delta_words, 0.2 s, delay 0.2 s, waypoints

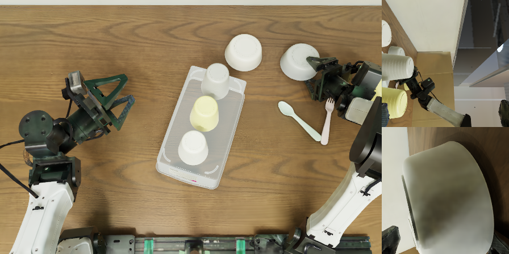R 361 849 469, -44 46 77, 16 89 -43, 72. L -131 610 287, 74 1 67, 0 -100 2, 92. Camera 889, 1 95 32, 100 -1 0

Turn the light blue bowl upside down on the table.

R right 2 up 9 away 6 tipaway 1 cw 1 tipright 3 open 1 L away 1 tipaway 0 open 1
